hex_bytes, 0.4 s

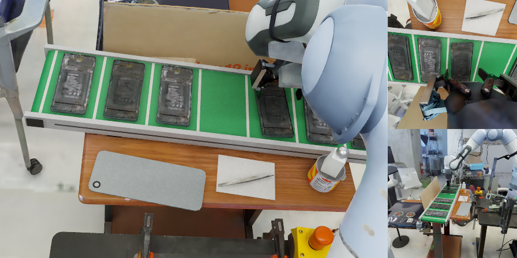R 314 807 656, 0 100 -1, -100 0 -7, 88. Camera 893, 13 82 56, 99 -15 0

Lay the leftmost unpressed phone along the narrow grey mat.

8137FA89C800800800002
